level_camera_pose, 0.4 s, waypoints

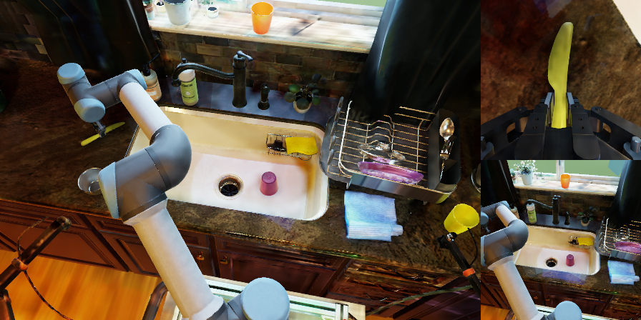R -518 1096 838, 0 100 0, 66 0 -75, 16. Camera 1118, 0 84 54, 100 0 0
R370774459500600500566500425016

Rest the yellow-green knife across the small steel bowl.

R371769458500600500566500425000
